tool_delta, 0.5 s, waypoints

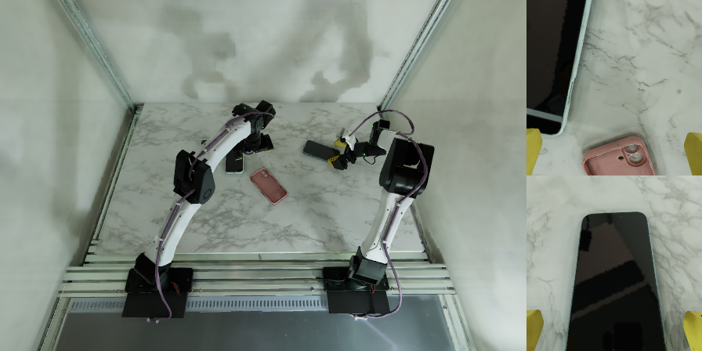R 294 819 586, -74 59 31, 41 2 91, 92. L -32 781 553, -1 98 18, 95 -5 29, 92. Camera 851, 1 87 50, 100 -1 0

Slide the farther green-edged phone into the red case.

R501501500499499500501 L435507495512492459501
